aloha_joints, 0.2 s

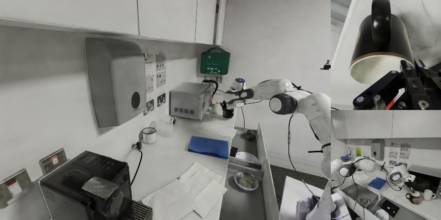R joints -38 50 -1 -63 -2 145 6, 695 -563 100, 39 -35 -85, 67 74 0, 8. Camera 223 785 601, 61 -71 -36, -76 -65 -1
[-0.668, 0.880, -0.011, -1.103, -0.030, 2.529, 0.103, 0.09]

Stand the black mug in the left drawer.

[-0.667, 0.838, -0.012, -1.131, -0.032, 2.499, 0.102, 0.00]
